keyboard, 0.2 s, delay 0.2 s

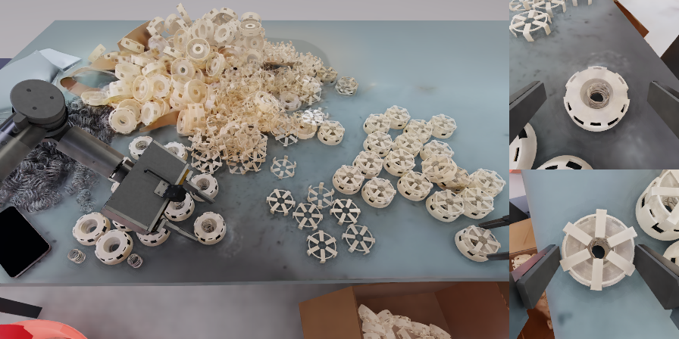R 461 490 184, -49 86 12, 24 0 97, 56. L -105 485 228, 75 62 -24, -30 -1 -95, 77. Camera 533, 1 82 58, 100 -1 0

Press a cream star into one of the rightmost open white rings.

R> x11 L> x1
